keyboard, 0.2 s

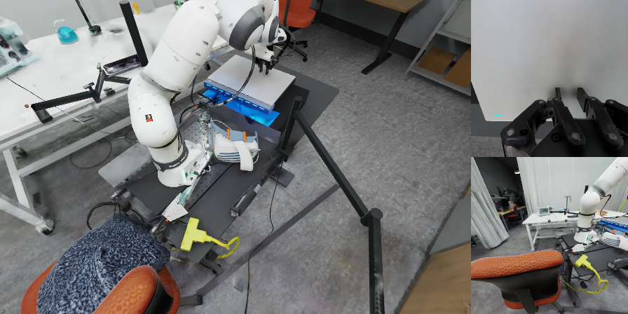R 155 664 1059, 7 99 11, -83 -1 56, 32. Camera 810, 0 80 60, 100 -1 0

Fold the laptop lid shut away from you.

> f1 x1
